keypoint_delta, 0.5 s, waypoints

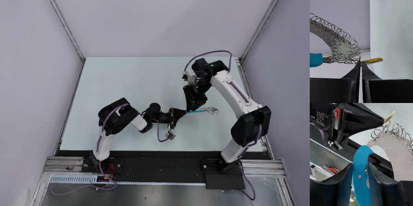R 159 739 405, -36 93 -6, 87 37 32, 27. L 144 840 431, 99 12 -2, -12 99 8, 2. Camera 939, -2 86 51, 100 2 0

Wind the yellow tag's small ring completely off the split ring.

R501499500528512509482492492 L500500500501494499500503500
